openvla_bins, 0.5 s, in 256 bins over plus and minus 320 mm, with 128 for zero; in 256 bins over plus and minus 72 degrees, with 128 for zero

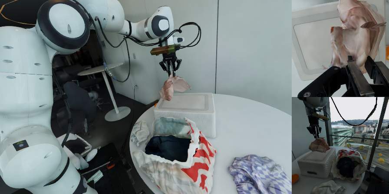R 161 -138 735, 23 88 42, -80 -7 60, 26. Camera 557, -20 -90 -40

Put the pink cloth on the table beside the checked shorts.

142 134 104 134 147 135 1
